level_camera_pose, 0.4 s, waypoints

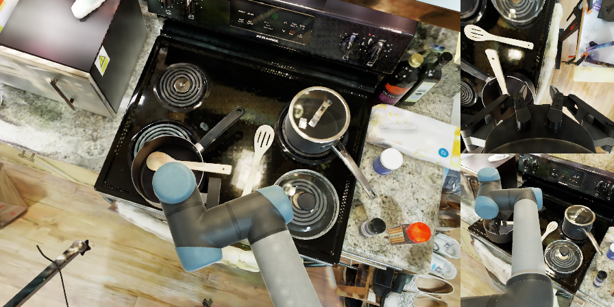R -101 959 161, 0 100 0, -10 0 -100, 53. Camera 1211, 0 95 30, 100 0 0
R475740290500600500490500400053

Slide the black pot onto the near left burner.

R447744298500600500474500403045
